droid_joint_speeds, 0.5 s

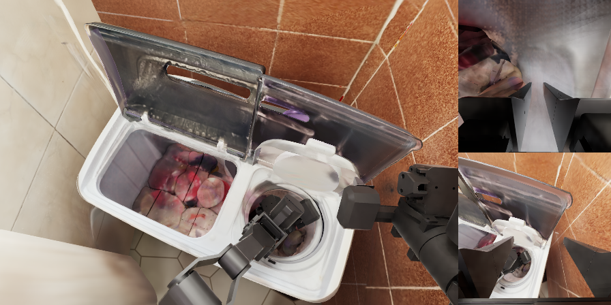R joints 0 70 74 -44 1 1, 352 -235 288, 77 -1 -63, -2 -100 0, 86. L joints -45 146 81 16 9 -75, 376 -180 -110, 35 -58 -74, 32 -67 67, 18. Camera 201 14 708, 43 2 -90, 4 -100 0

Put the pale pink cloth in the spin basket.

[0.00, 0.00, 0.00, 0.00, 0.00, 0.00, 0.00, 0.06, -0.37, -0.26, 0.09, 0.18, 0.27, 0.77]
